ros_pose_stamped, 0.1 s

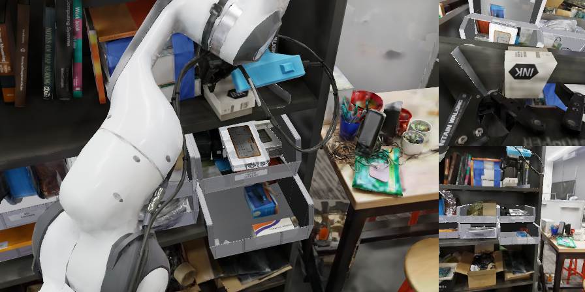R 607 28 455, 26 33 -91, -76 65 2, 89. Camera -135 -309 1013, 67 33 -67, 44 -90 0
pose: {position: {x: 0.6066, y: 0.0278, z: 0.4551}, orientation: {x: -0.407, y: 0.888, z: 0.098, w: 0.192}}
gripper: {position: 0.0886}

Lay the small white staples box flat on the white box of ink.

pose: {position: {x: 0.5747, y: 0.0002, z: 0.4690}, orientation: {x: -0.379, y: 0.901, z: 0.089, w: 0.192}}
